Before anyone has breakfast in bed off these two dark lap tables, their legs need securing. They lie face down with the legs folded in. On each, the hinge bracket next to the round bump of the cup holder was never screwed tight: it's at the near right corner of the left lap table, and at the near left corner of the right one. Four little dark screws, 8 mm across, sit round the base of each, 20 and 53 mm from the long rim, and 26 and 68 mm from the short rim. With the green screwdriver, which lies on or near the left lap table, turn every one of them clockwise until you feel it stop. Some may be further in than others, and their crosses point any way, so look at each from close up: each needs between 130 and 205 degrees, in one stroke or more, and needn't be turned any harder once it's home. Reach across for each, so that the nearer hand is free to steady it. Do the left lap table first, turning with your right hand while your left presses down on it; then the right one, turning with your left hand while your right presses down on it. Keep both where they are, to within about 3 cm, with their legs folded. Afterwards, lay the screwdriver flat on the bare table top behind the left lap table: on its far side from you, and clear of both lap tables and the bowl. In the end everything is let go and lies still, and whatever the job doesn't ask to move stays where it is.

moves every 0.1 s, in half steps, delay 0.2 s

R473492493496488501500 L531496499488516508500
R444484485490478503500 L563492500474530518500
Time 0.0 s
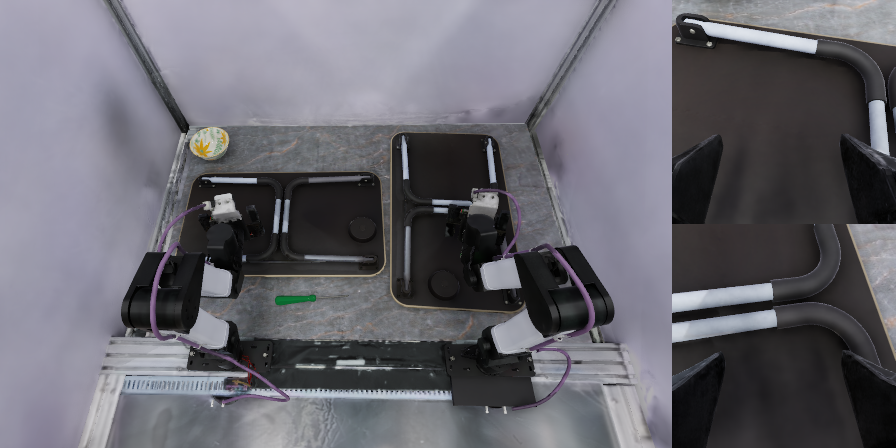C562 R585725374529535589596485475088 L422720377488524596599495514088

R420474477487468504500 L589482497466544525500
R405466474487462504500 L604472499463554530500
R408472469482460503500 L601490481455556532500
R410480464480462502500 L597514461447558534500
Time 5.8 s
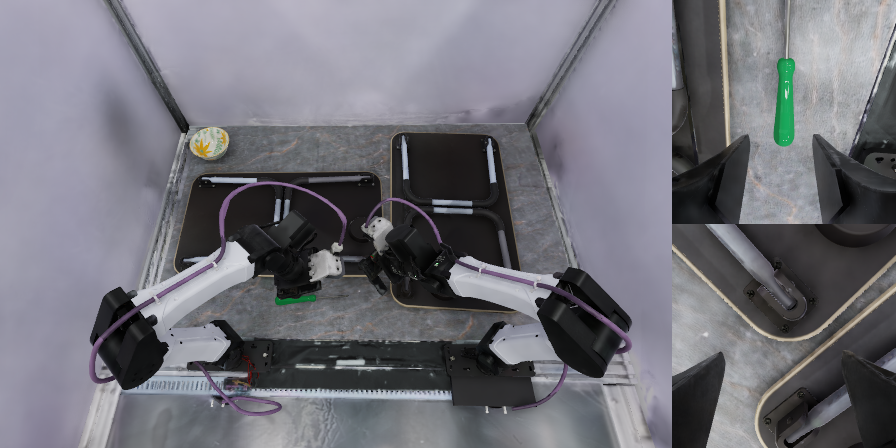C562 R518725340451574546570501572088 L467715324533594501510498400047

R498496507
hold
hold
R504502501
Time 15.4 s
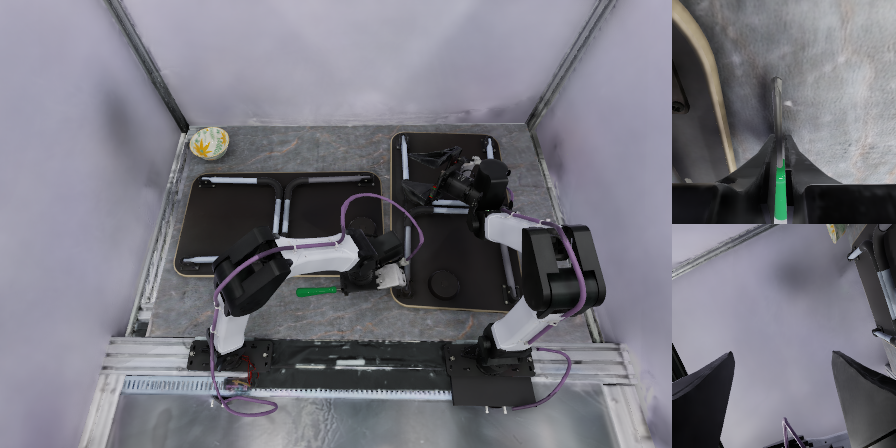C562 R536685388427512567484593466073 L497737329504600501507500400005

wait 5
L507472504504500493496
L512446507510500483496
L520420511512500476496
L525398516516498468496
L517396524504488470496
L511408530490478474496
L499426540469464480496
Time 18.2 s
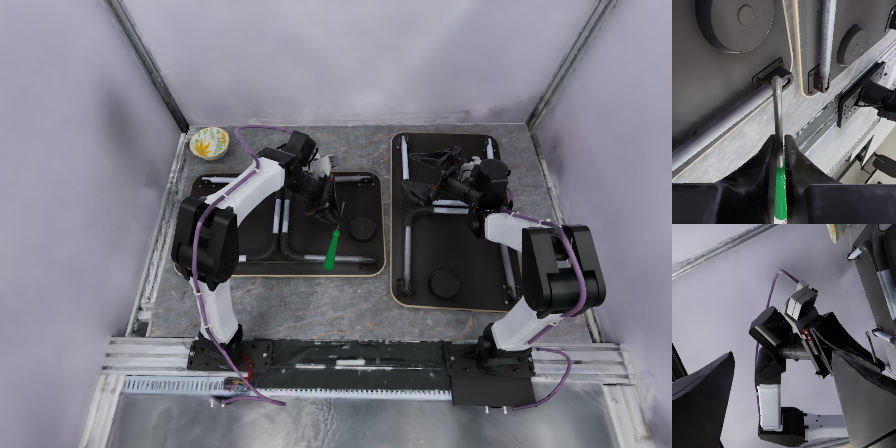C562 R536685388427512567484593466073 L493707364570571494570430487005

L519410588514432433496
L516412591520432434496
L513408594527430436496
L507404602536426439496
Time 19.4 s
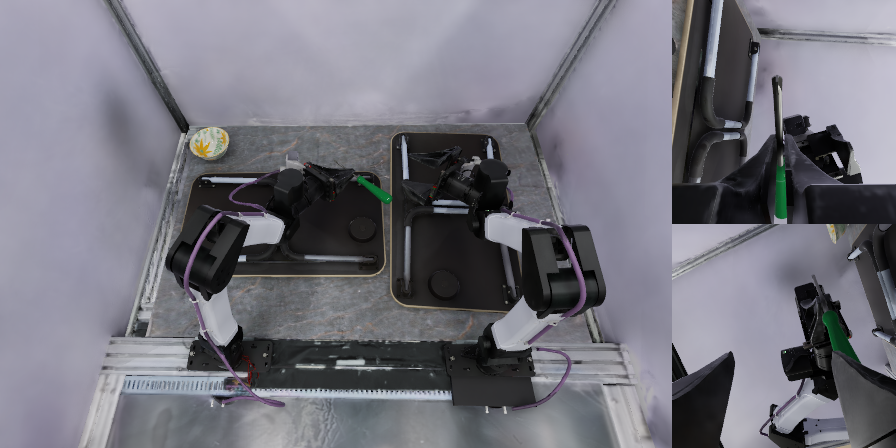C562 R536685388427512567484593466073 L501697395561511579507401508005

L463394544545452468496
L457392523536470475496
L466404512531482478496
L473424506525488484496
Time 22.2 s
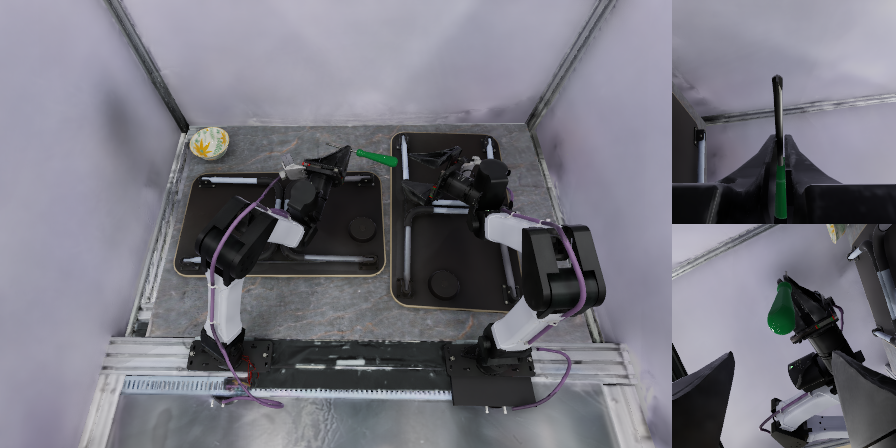C562 R536685388427512567484593466073 L499686404531482593492402484005

hold
R488502516499496498500
R476506532499494498500
R463510544499492496495
R456524548496492495495
R453534539493494496484
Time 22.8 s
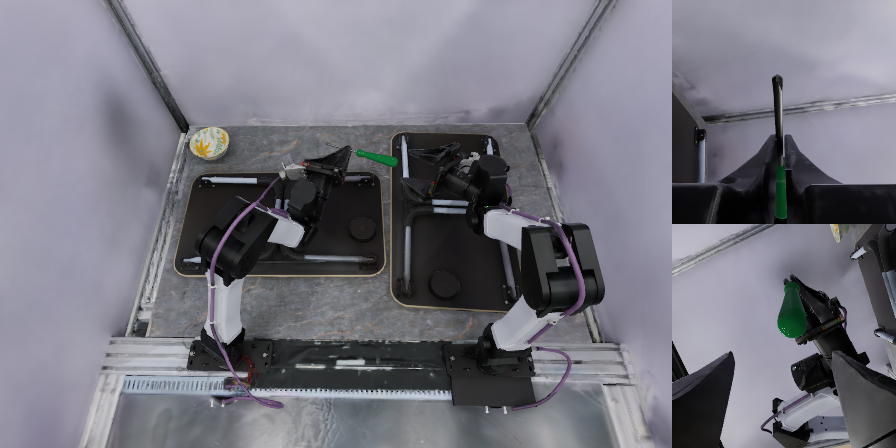C562 R534683390426510566485593468072 L499686404531482593492402484005

R457532531493498496487
R464526525493500498491
R479522521495504497500
R485522521496504499488
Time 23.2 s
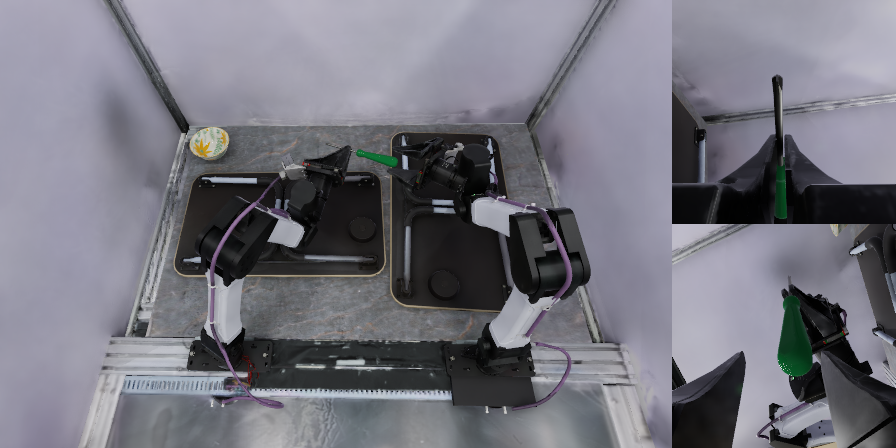C562 R526684395422512562487593466056 L499686404531482593492402484005

R489522520496504499488
R485524521496504499492
R483520520496504499500
R483518520496504499500
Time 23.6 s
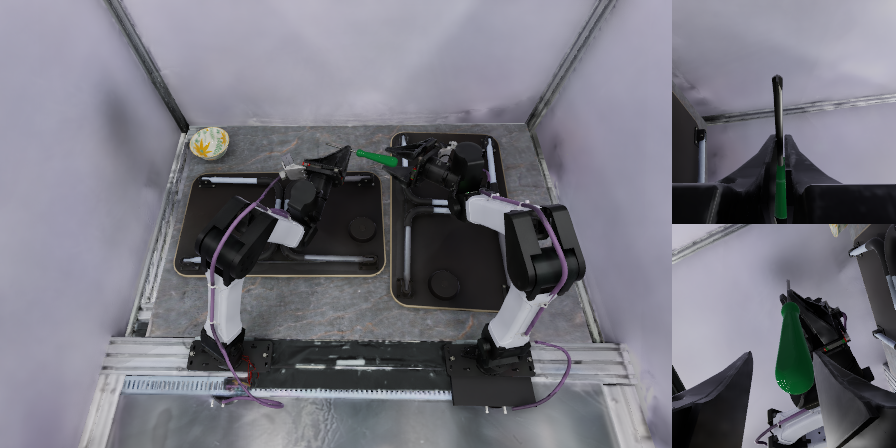C562 R523685396422512562488593466045 L499686404531482593492402484005

R485518521496504499500
R489520520494504500500
R494522516494504500500
R498524513494504500500
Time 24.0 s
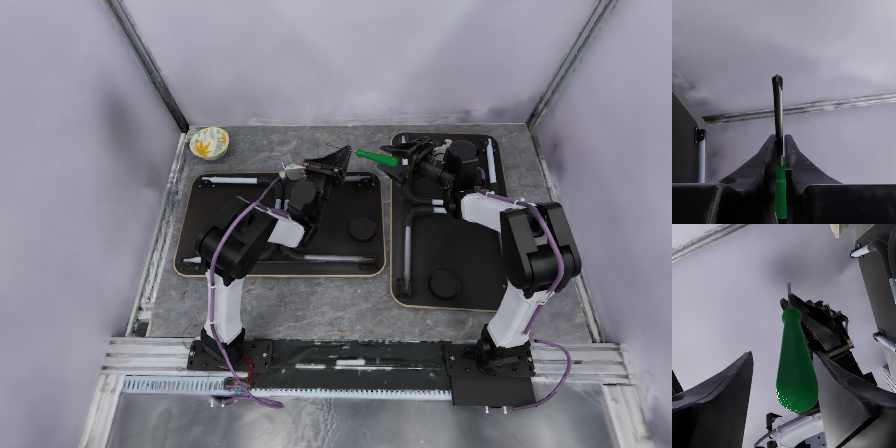C562 R520684397422512562488594467045 L499686404531482593492402484005

R500522513494504500500
R501522512494504500500
R501522512494502500500
R499522511494502500500
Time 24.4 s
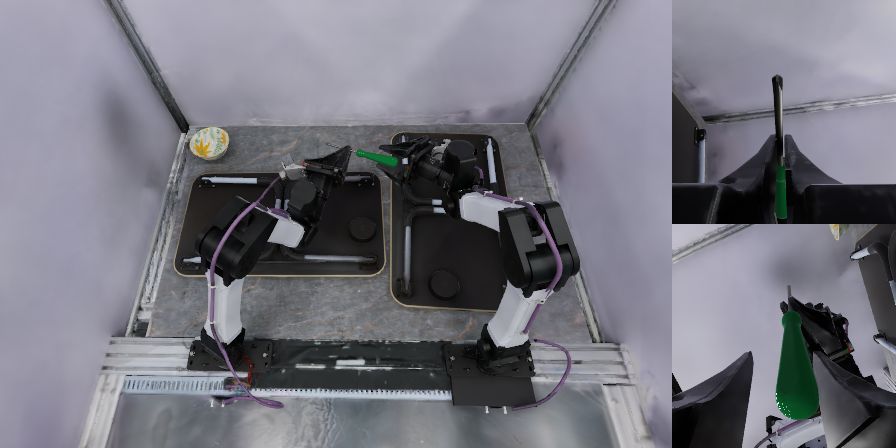C562 R520684398423512562488594467045 L499686404531482593492402484005

R500520508494502500500
R502512506
R501502502
hold
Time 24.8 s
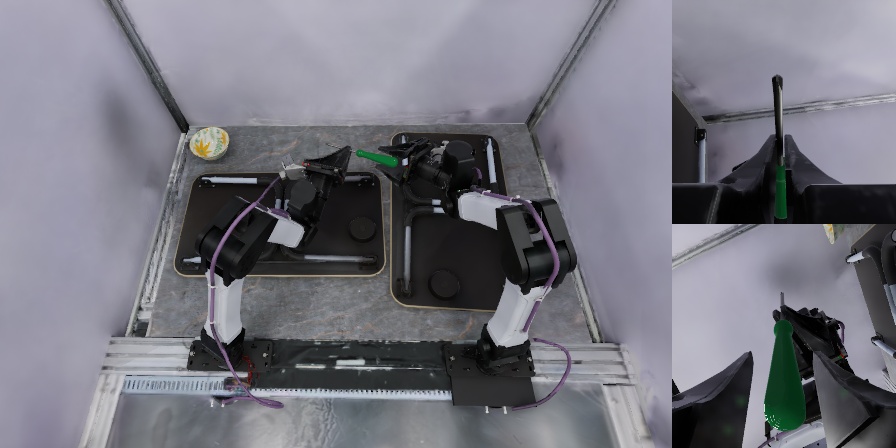C562 R520687399423514563488593465045 L499687404531482593492402484005

hold
R500498500500500500460
R500498500500500500460
R500498500500500500469
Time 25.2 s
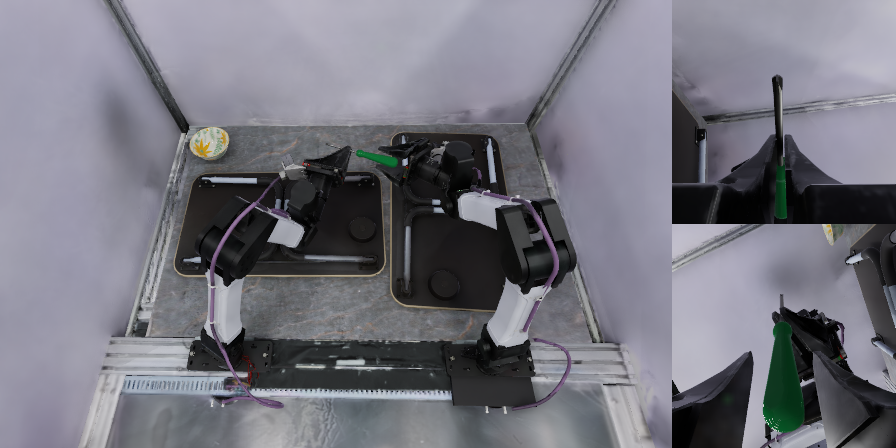C562 R520687399423514563488593465038 L499687404531482593492402484005

R500498500500500500480
R500498500500500500480
R500498500500500500480
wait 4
L502500499500500500525
L502500499500500500525
L502500499500500500522
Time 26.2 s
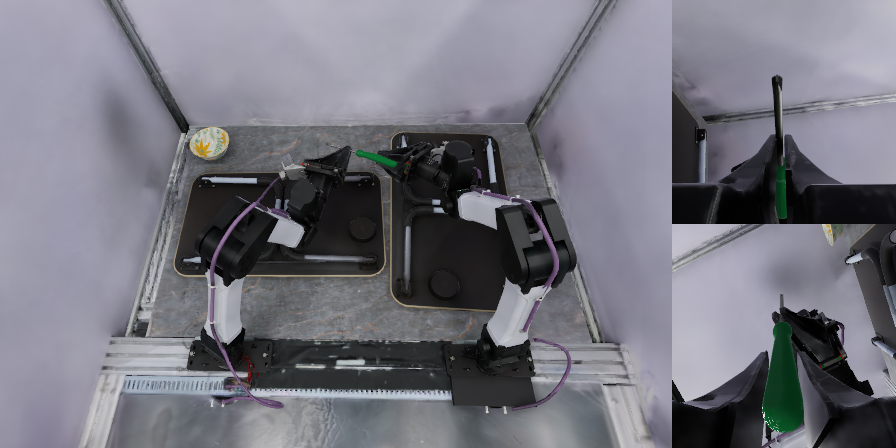C562 R520687399423514563488593465021 L499687404531482593492402484005

R500494500
R500494500
R500494500
R500494500
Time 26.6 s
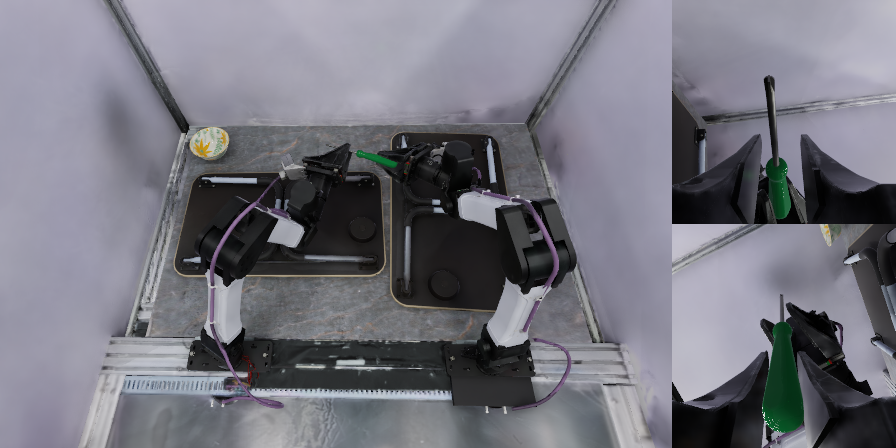C562 R520688399424515563488592464021 L499686404531482593492402484029

R500494500 L486506481
R500494500 L473510464
R500494500 L462518455498500507500
R500494500 L459516460500498513500
R500494500 L459524489495496533500
R500494500 L462538513490494551500
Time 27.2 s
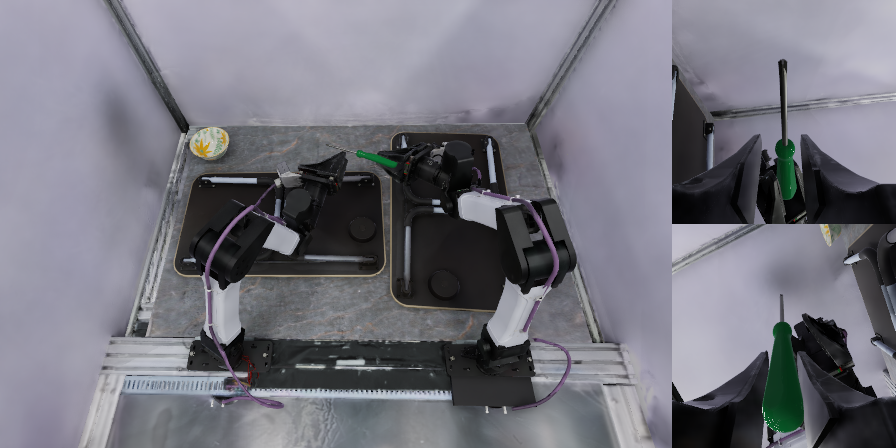C562 R520688399424515563488592464021 L495689399531485594494401486029

R500496500 L461558530481494572500
L462584534473496585500
L459600531467500593500
L453602526463502596500
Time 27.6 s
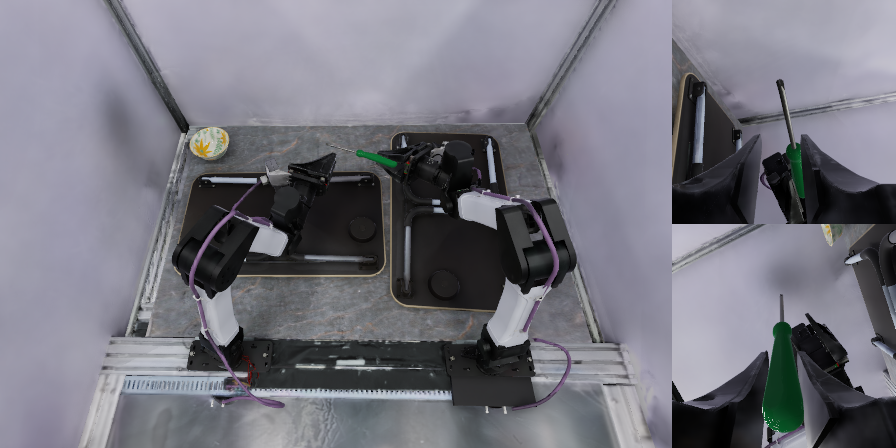C562 R520688399424514563488593464021 L488690399530492595513402487029

L443600511460508597485
L435596498457512596485
L426592482455518594475
L420590469454522593486
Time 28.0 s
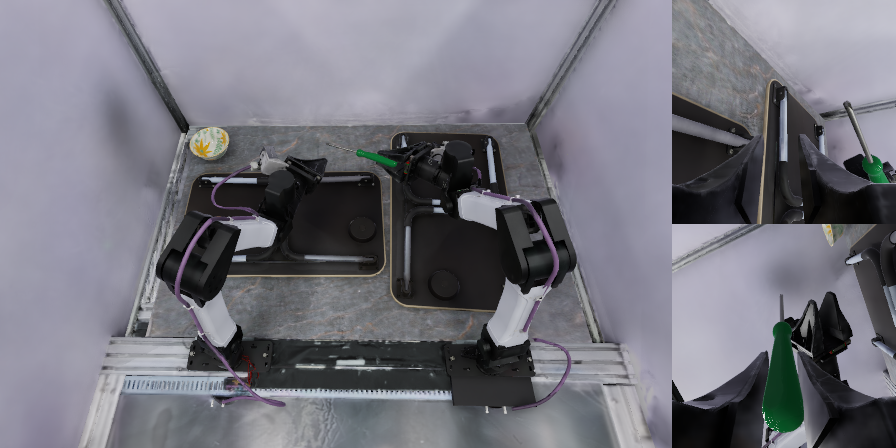C562 R520687400424514563488593465021 L479700403527517595552415500020

L413588451449528590493
L408582435447532589500
L403570418443538583500
L402560406442542579500
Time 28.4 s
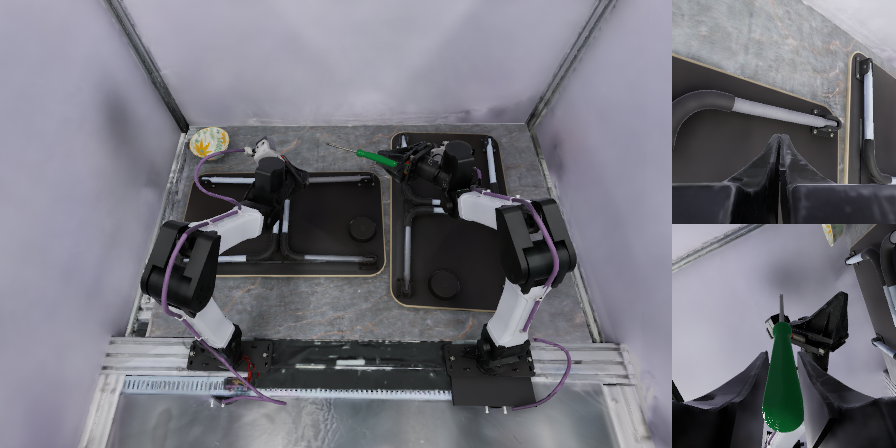C562 R520687400424514563488593465021 L467707400522544587582443507000

L402550387440546572500
L403544374439550568500
L405534361434554561500
L407522352433558557500
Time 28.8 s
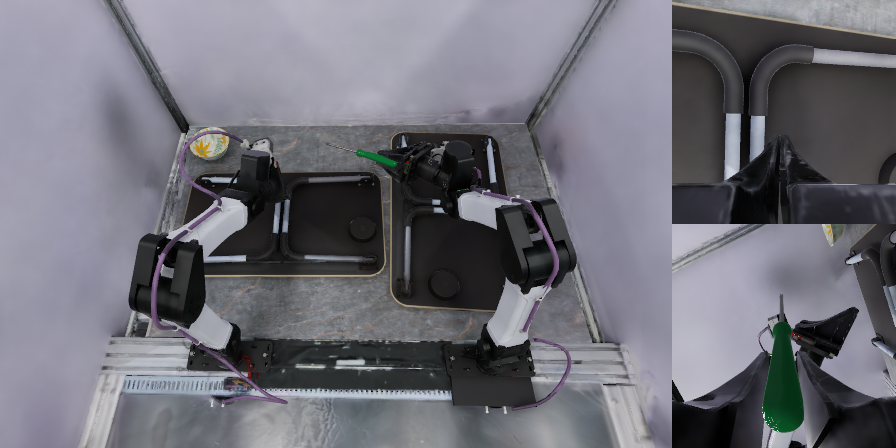C562 R520687400424514563488593465021 L452712389516568571597476501000

L433518386447544540500
L462516419461530524500
L485518450474518512500
L494514471481510506500
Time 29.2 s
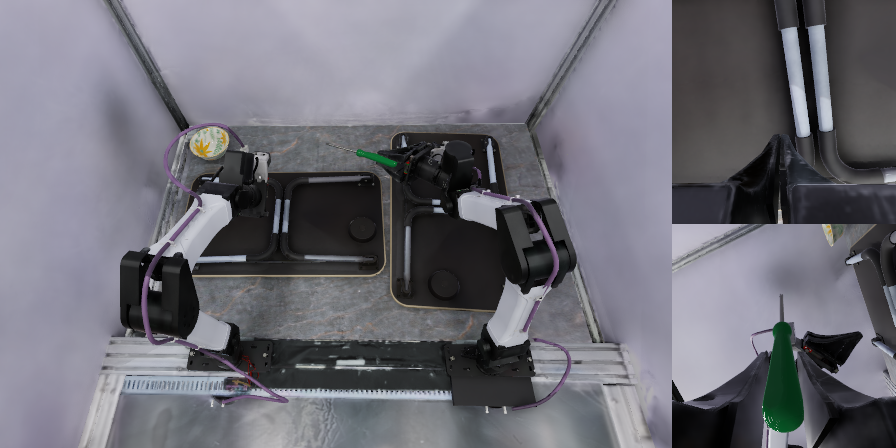C562 R520687400424514563488593465021 L440712374511585551598498482000

L495508483487504504500
L496506487488502501500
L497506490492500500500
L498508492492500500500
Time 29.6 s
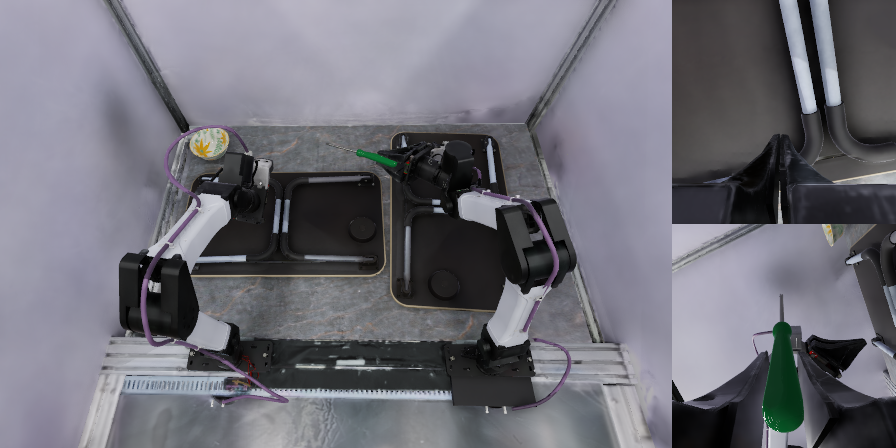C562 R520687400424514563488593465021 L439713370510589545597501477000

L498512494494500500500
L499510498
L501508502
hold
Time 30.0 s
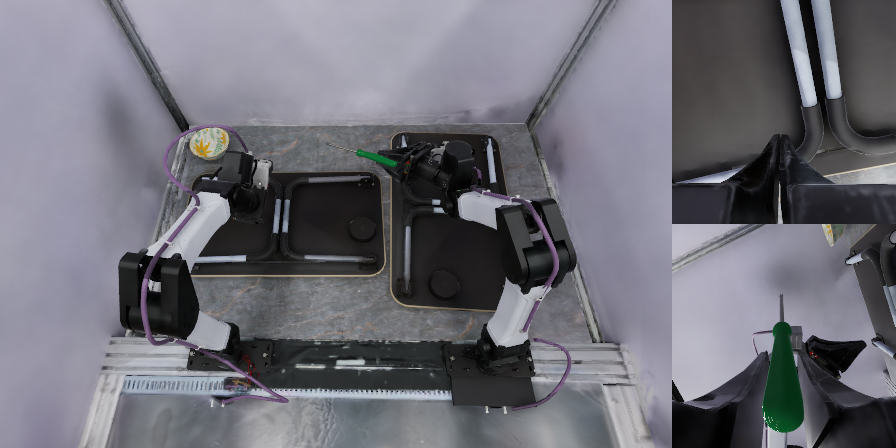C562 R520687400424514563488593465021 L439713369510590542597500476000

hold
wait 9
R513506459510492478490
R526514419521484456490
R534516388530476439490
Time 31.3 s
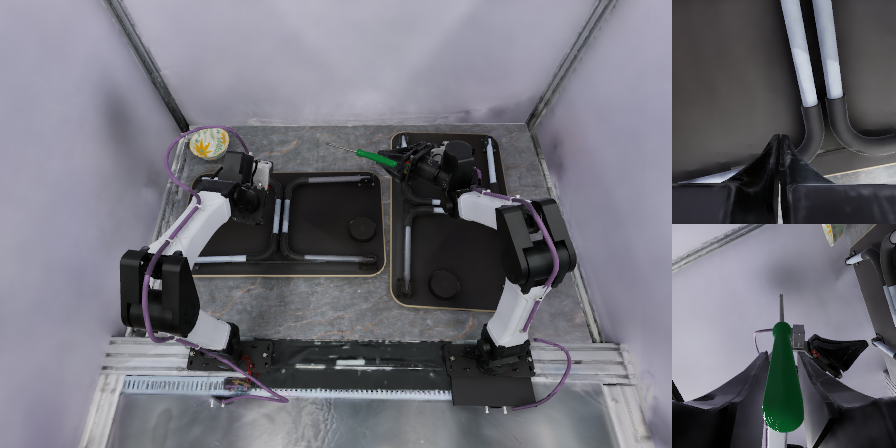C562 R520687399424514563489593465021 L439714369511590541597500476000

R534518367535468427490
R530528375536462423490
R525552380531458420490
R519568388525454420490
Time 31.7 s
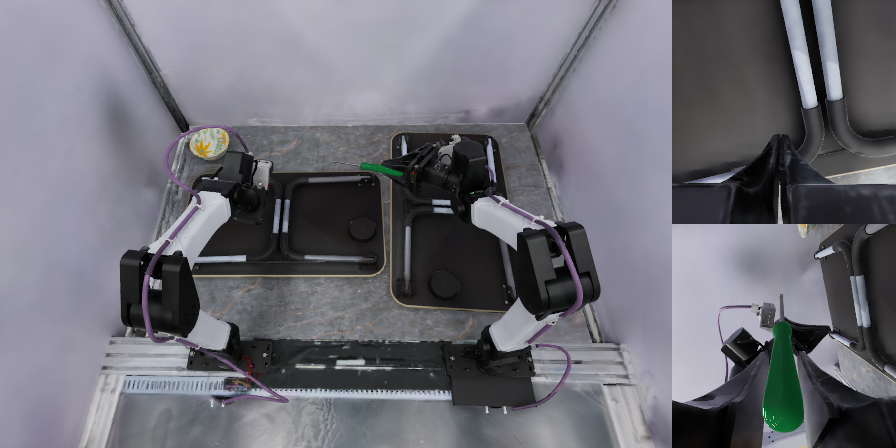C562 R522682387423522560514597482021 L439714369511590542597500476000

R510564393523452420490
R501544404526446424490
R491528407531442426490
R490520415534440430490
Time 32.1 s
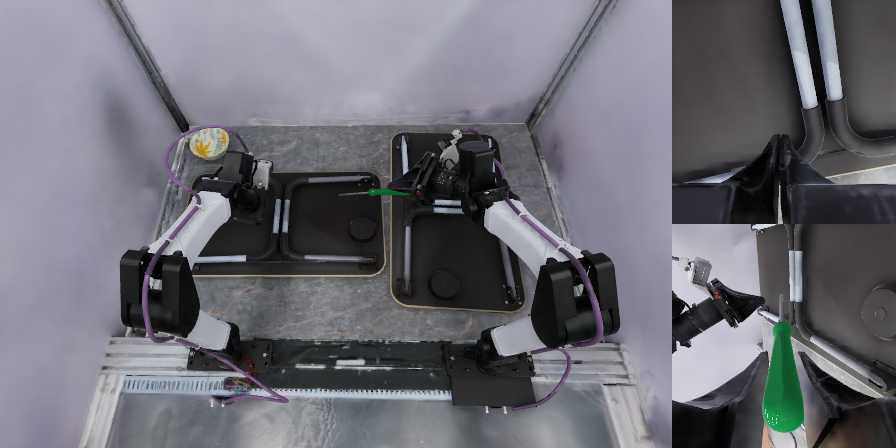C562 R525686375424539552545589499021 L439714369511590542597500476000

R491522419532440430490
R490518424530438431490
R488512431528436433490
R486512437527434434490 L527498530488504503500
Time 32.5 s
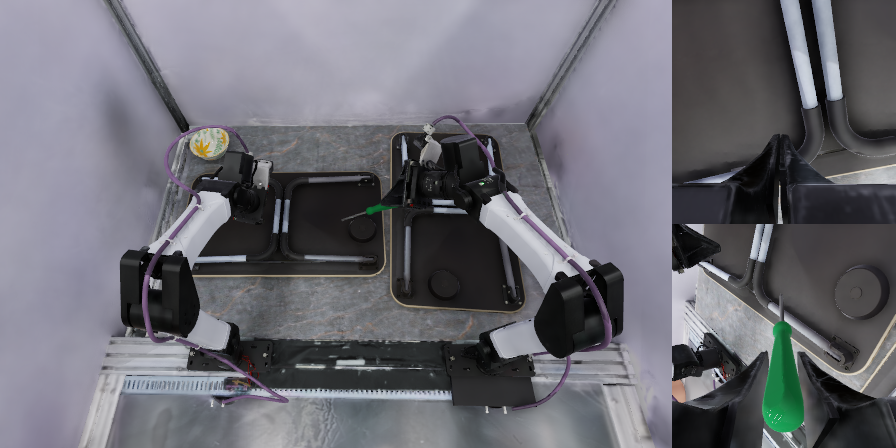C562 R520685365426554540566569529021 L439714369511590542597500476000

R487520441523434435490 L557498558479508506500
R488532443518432434490 L583506578469512509500
R489532443518430434490 L594524564462514511500
R489534447517428437490 L589542532455512517500
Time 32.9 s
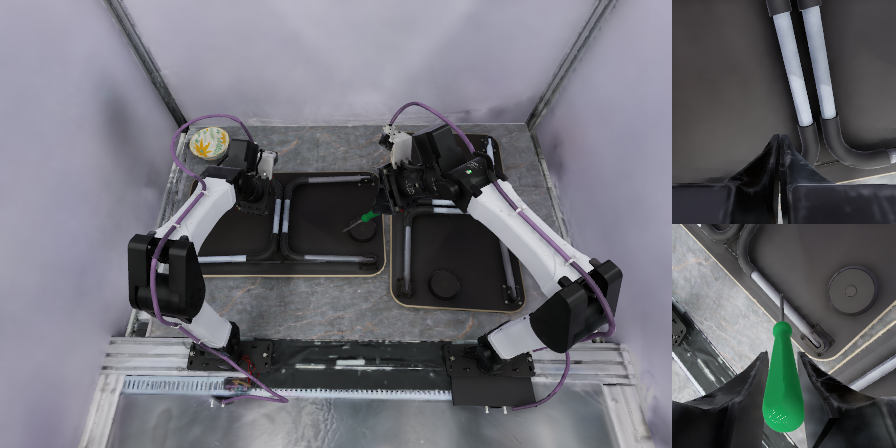C562 R514679358431565531567542562021 L441712375511591540597499475000

R490536451517426439490 L582552518454510520500
R492548452516424441490 L568564497456508521500
R495556456516422441490 L553572482460508520500
R498564457515420444490 L522576467468504518500
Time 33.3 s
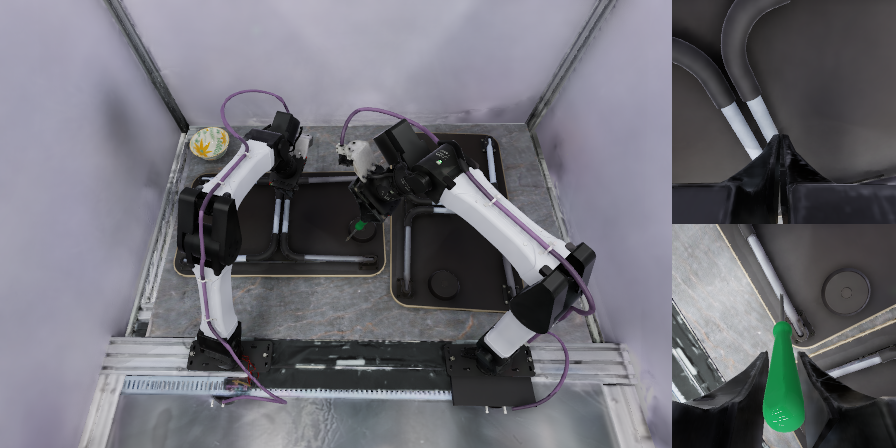C562 R505678352442579518546514588021 L461718393512596525594497465000

R495568462513418446490 L501574466477500515500
R508556471509440458490 L487548468485498513500
R519542478501462468490 L486528475491498511500
R529526485498480478490 L488520479492498509500
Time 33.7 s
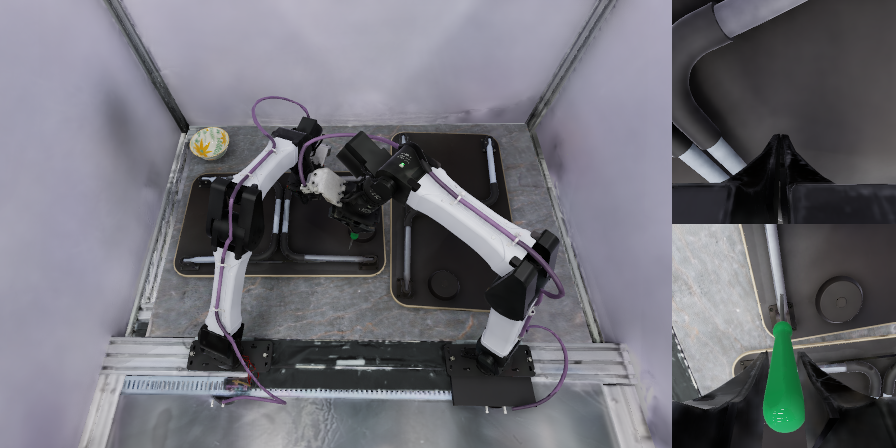C562 R500683347453588509516498599021 L468728393509599513592497462000

R526518488496488485490 L490518480492498509500
R521518488494492487490 L489518478492498509500
R521518488494494487490 L489518478492498509500
R519518488494496487490 L489518478492498509500
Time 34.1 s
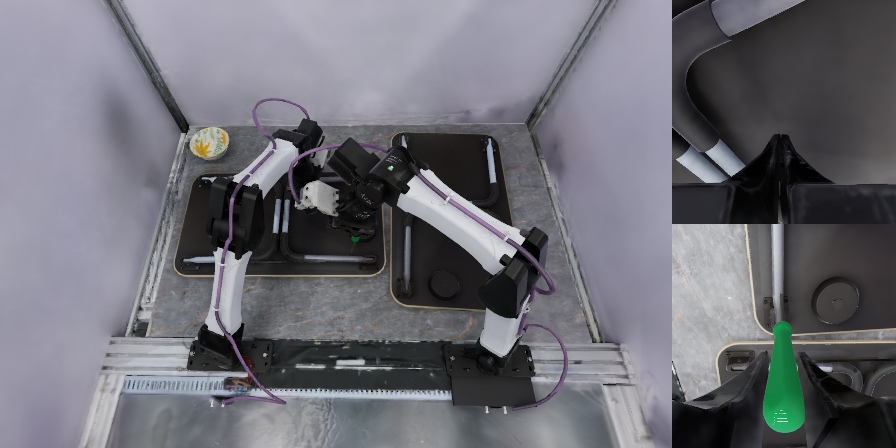C562 R500686346459591506502494600021 L467729392508599512592497462000

R514516492495498491490 L494512485495500506500
R508514493496500493490 L497504490
R503508497 L500502492
R501504498 L499498496
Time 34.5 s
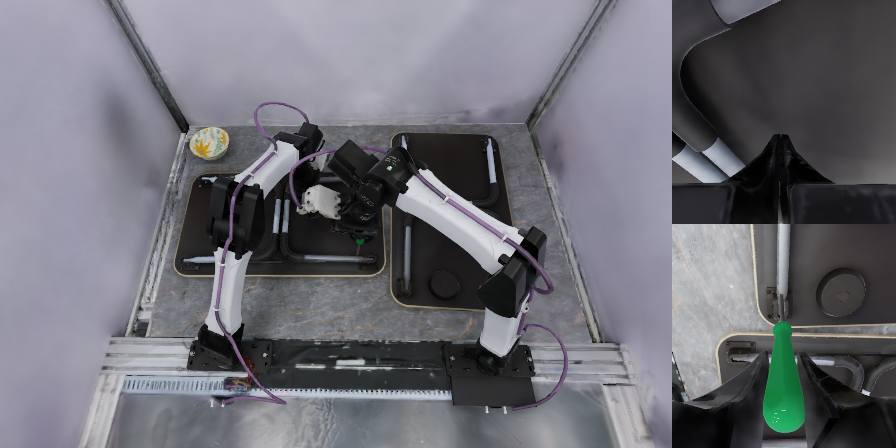C562 R502687345463593504499495600021 L466731390505599510593499463000

hold
L500496500
L500496500
L500496500
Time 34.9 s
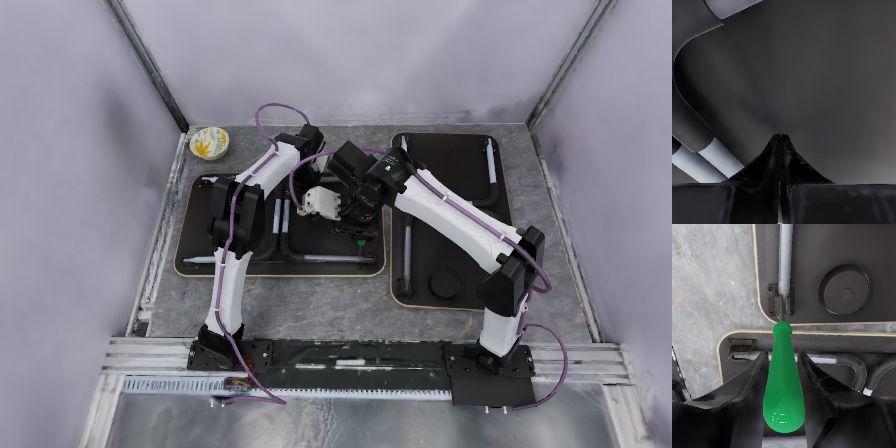C562 R503688345465594503499496600021 L466732390504599509593500463000

L500496500
L500496500
hold
hold
L500496500
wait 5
L500502500498500501500
L499508498
L500508500
L500514500496500501500
L499520498
L498520499
L497526497495500504500
L496532495493500504500
L496532493491500505500
L496534493490500503500
L498534492490500503500
L499528496494500502500
L497528497493500504500
L500500500500500500500
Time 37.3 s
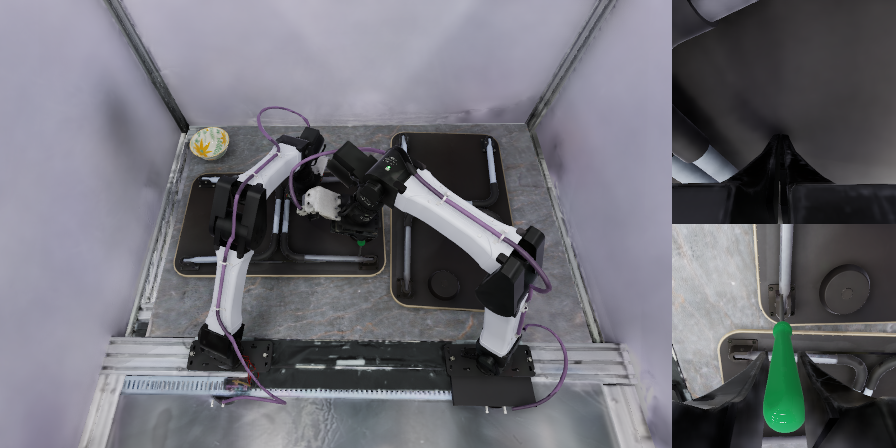C562 R503688345465594503499496600021 L466734389503600507593500463000

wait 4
L500504500
L500504500
hold
hold
L499514498
L499518498
L499518496
L499520496
L499520498
L499522498
L499522498
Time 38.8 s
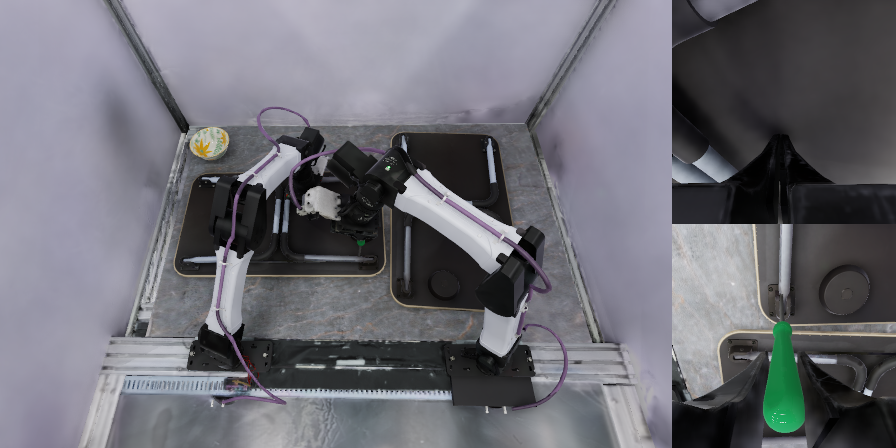C562 R503688345465593503499496600021 L466735389503600507593500463000

L499524496
L499526498
L499528498
L499528498
L499530498
L499530498
L499532498
R504508484 L499532498
R508514471 L499532498
R512516463 L499532496
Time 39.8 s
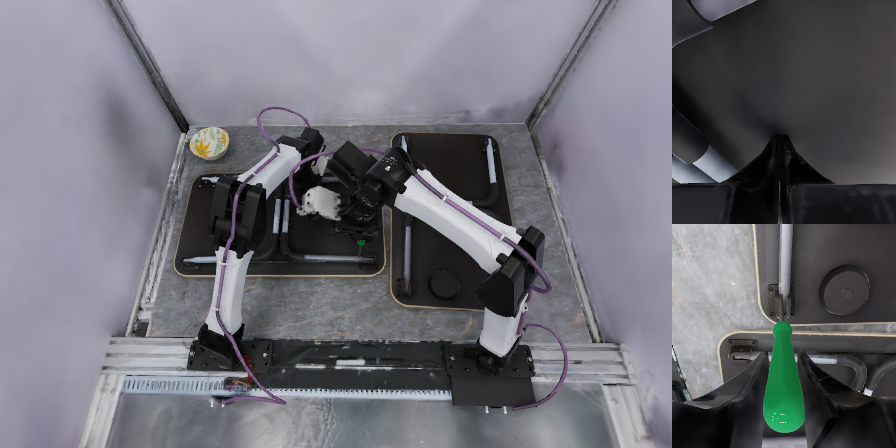C562 R502688345465593503499496600021 L466735389503600507593500463000

R507504475 L499534498
R501492496506502507490 L499534498
R498488507507502508490 L499534498
R498496509506502505490 L499534498
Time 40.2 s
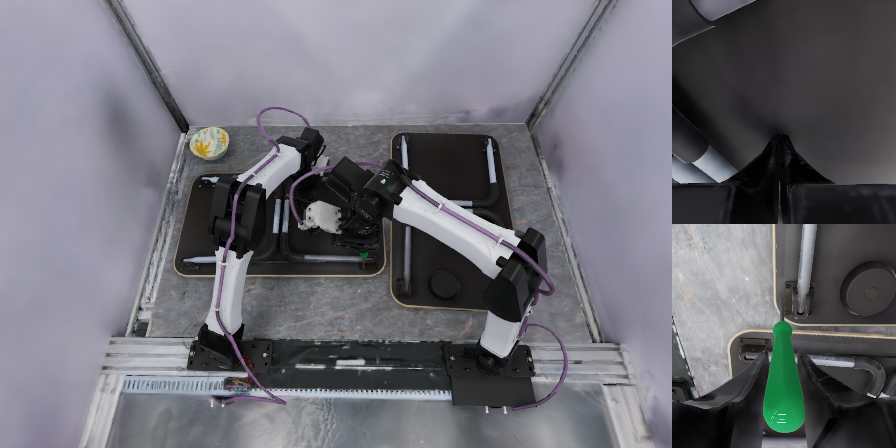C562 R504694340468595500498500600021 L466735389503600508593500463000

R502502506 L499536498
R502504508 L499536496
R502506508 L499538498
R503506510 L499538498
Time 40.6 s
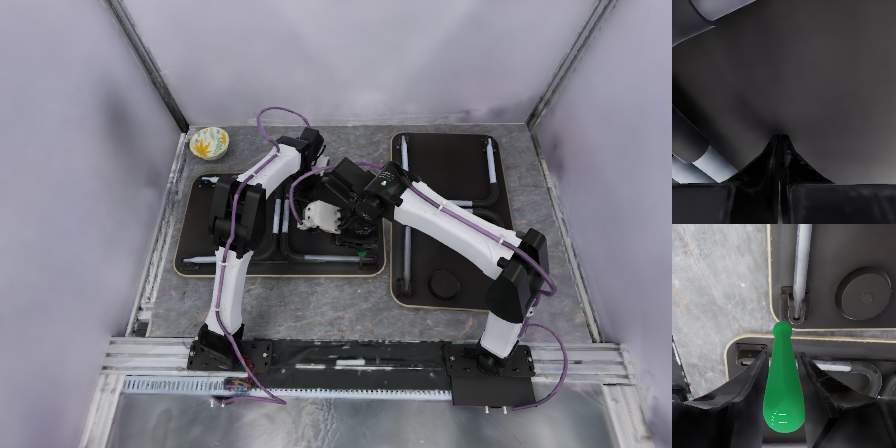C562 R503695340466594501498498600021 L466735389503600508593500463000

R503506510 L499538498
R504502507 L499538498
R504498507 L499538498
R506496507 L499538498
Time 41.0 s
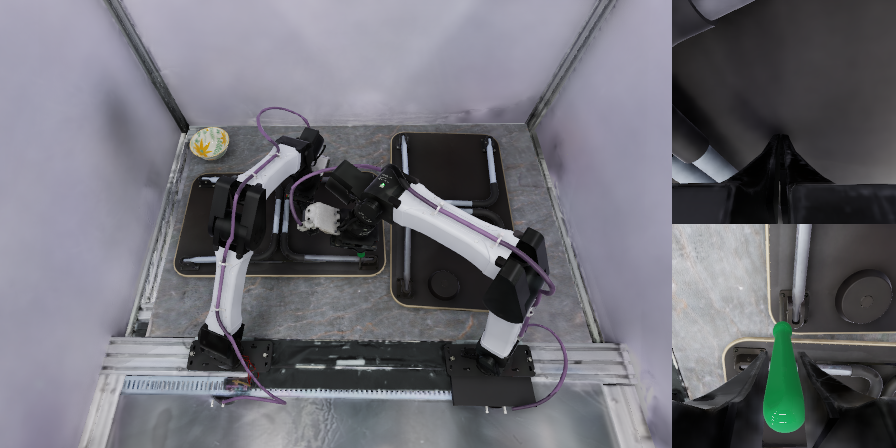C562 R502697341466594502498497600021 L466735389503600508593500463000

R508496506 L499540498
R507496504 L499540498
R507496504 L499540498
R507494502 L499540498
R505492503 L499542496
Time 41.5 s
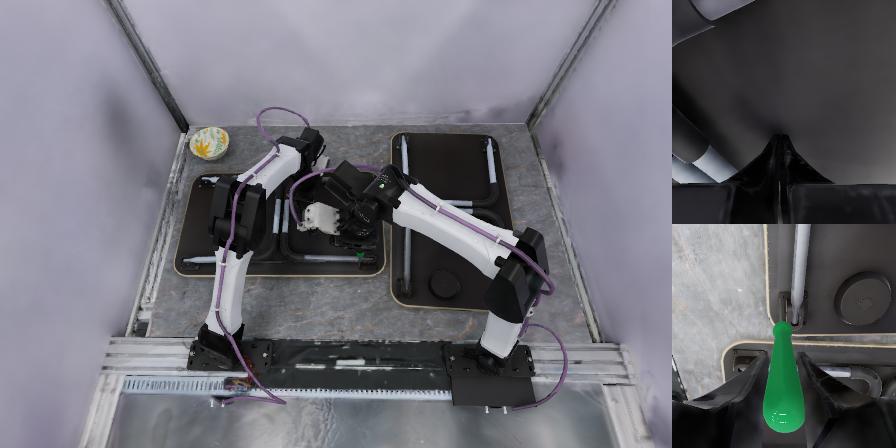C562 R502697341466594502498497600021 L466735389503600508593500463000

R502492501 L499542498
R502492501 L499542498
R502492501 L499542498
R502494501 L499542498
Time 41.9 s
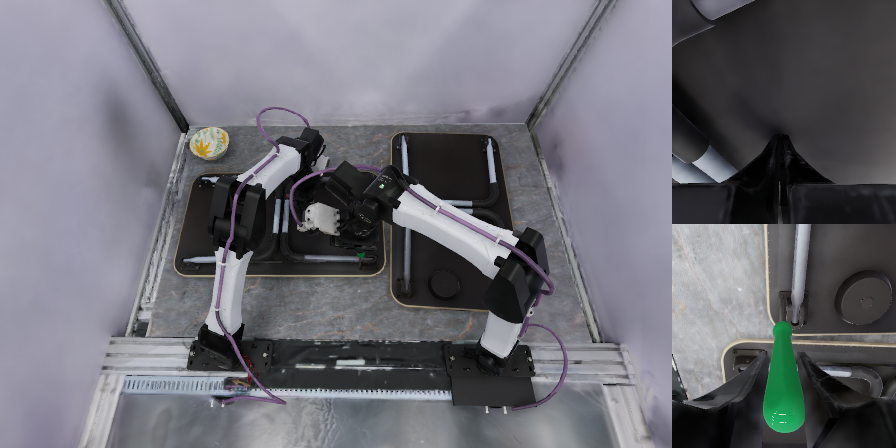C562 R502697341466594502498497600021 L466735389503600508593500463000

R502496501 L499542498
L499542496
L499542498
L499542496
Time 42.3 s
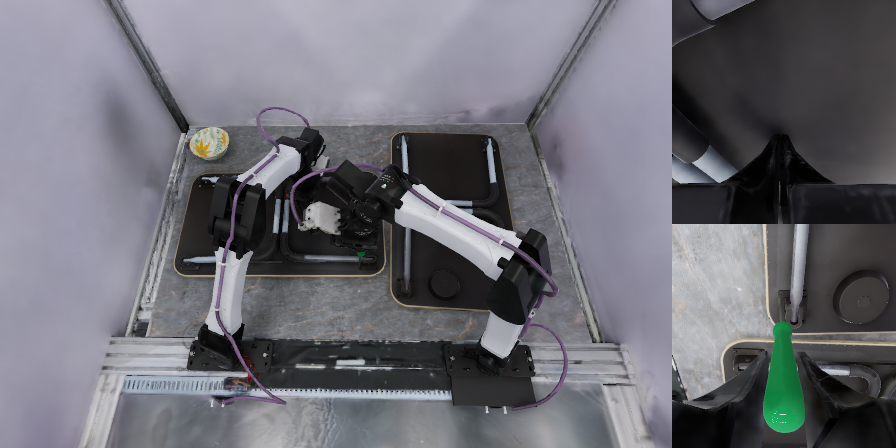C562 R502696341465594503498496600021 L466735389503600508593500463000

L499542498
L499542498
R501508502 L499542498
R502514501497500497490 L499542498
R503520503496500495490 L499542496
R501516504 L499542498
R499520502496500495490 L499544498
R498522501494500495490 L499542498
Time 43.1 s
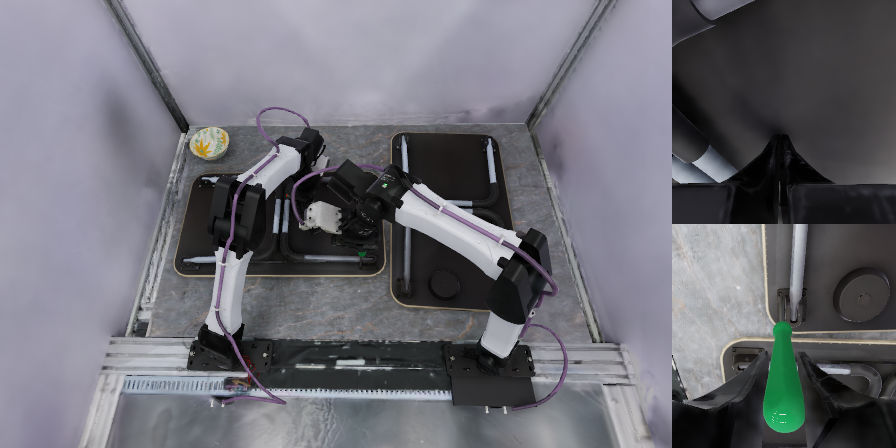C562 R503697341465594503499497600021 L466735389503600508593500463000

R498526501494500495490 L499544498
R498528501494500493490 L499544498
R498530501494500493490 L499544496
R496532501494500493490 L499544496
R496534501491500492490 L499544498
R496538501491500492490 L499544498
R496538501491500492490 L499544498
R496534501493498492490 L499544498
R496534501493498492490 L499544498
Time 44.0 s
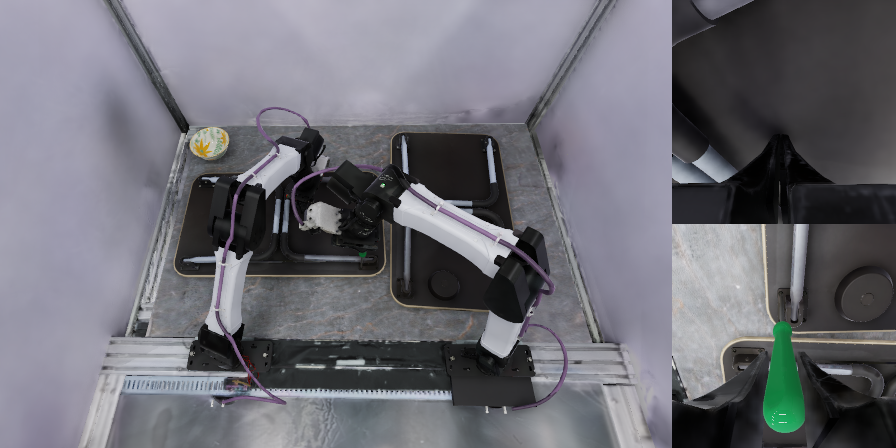C562 R503698342467594502499498600021 L466735389503600508593500463000

R496534501493498492490 L499544496
R496532501494500493490 L499544498
R498528501494500493490 L499544498
R498528501494500493490 L499544498
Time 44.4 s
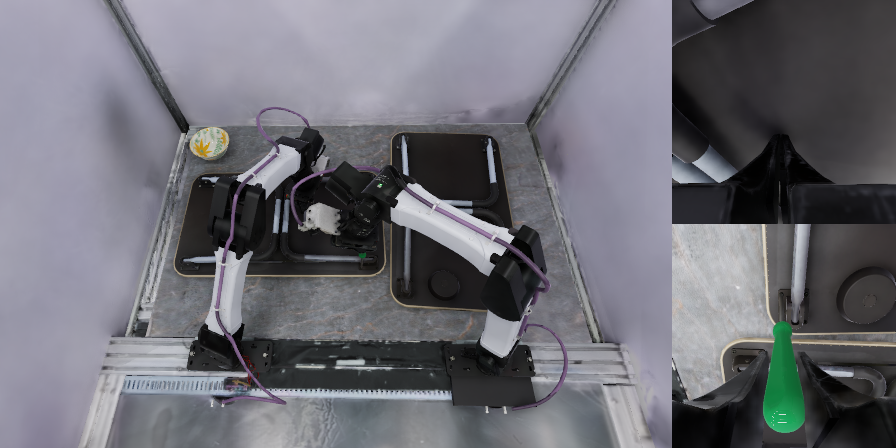C562 R503700342468595501499499600021 L466735389503600508593500463000

R498528501494498493490 L499544498
R498528501494500493490 L499544498
R500500500500500500490 L499544496
L499544496
L498546499
L499544498
L499544498
L499544498
L499544498
L499544498
L499544498
R500506500500504500490 L499546498
R501508502500508500490 L499546498
R501508502500518500490 L499546498
R501510504498528501490 L499546498
R503510503498540501490 L499546498
R503510503498550501490 L499546496
R504510505498556501490 L499548498
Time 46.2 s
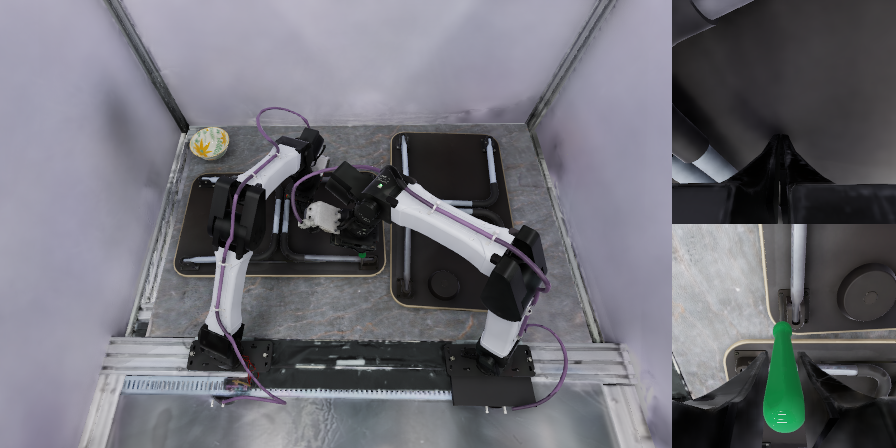C562 R503700342468595502503499600021 L466735389503600508593500463000

R503508503496560501490 L499548498
R503510503496562501490 L498546499
R502508501496564501490 L499546498
R502508499496548501490 L499546498
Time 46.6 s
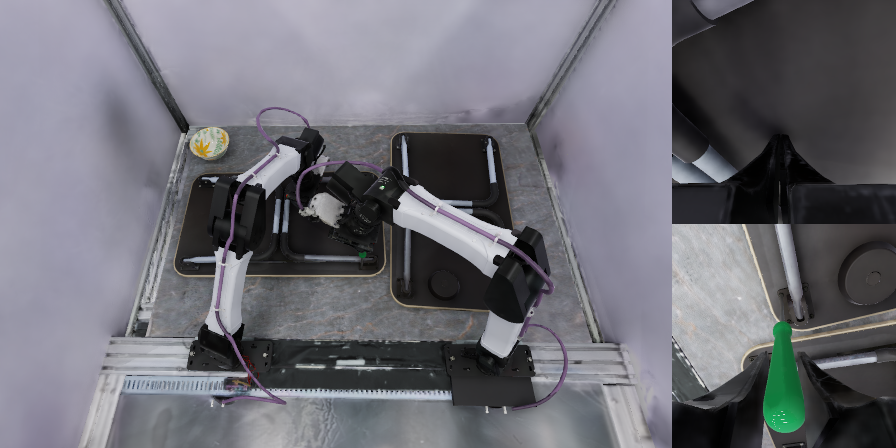C562 R503700343468594510528499596021 L466735389503600508593500463000

R501510498498532501490 L499546498
R501512496498518501490 L499546498
R500512494498512501490 L499548498
R500500500500500500490 L499548498
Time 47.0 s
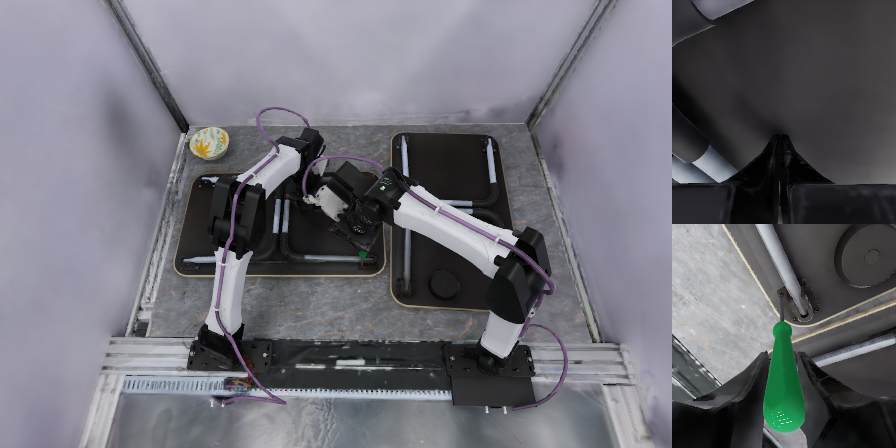C562 R504700344471594515547500588021 L466735389503600508593500463000

L499548498
L499548496
L499548498
L499548496
L499546498
L499546498
L499546498
L499546498
L499546498
L499546498
L499546498
R502500501500518500490 L498546499
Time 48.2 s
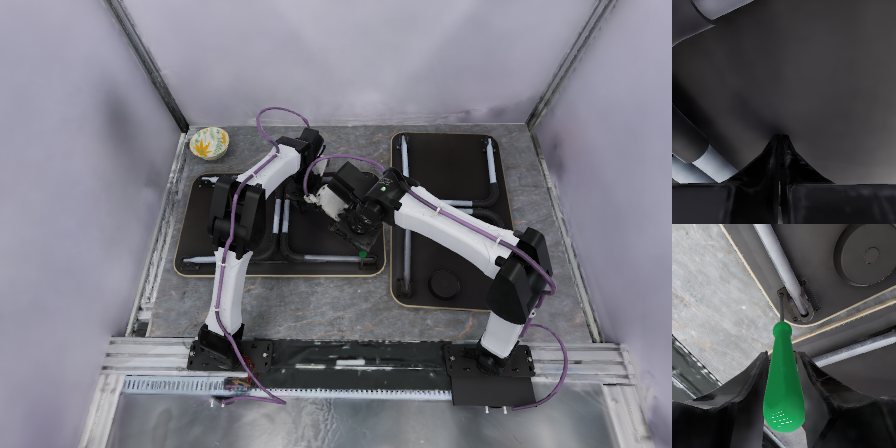C562 R504700344470594516548500588021 L466735389504600508593500463000

R502502501498534501490 L499546498
R503504503498548501490 L499546498
R506504505499558502490 L499546498
R507506504499564502490 L499546498
R507510502499566502490 L499546498
R507510502499566502490 L498546499
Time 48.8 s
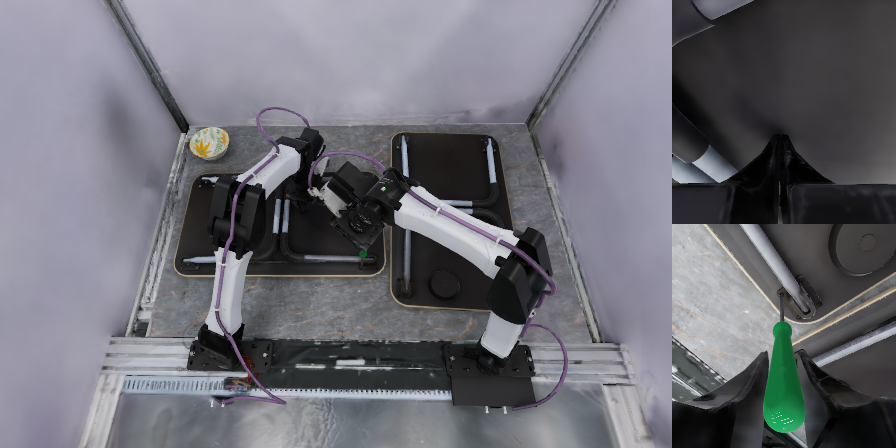C562 R504700345473594520562501579021 L466735389504600508593500463000

R506510500499566502490 L499548498
R506508500498566501490 L499548498
R506508498498568501490 L499548498
R505510496498568501490 L499548498
